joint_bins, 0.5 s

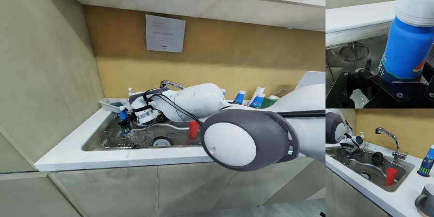R joints 31 77 12 -44 70 156 82, 731 594 -15, 32 81 -49, 93 -37 -1, 87. Camera 122 382 379, 89 -13 -43, -12 -99 5

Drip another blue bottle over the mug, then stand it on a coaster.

129 129 126 129 129 127 129 254
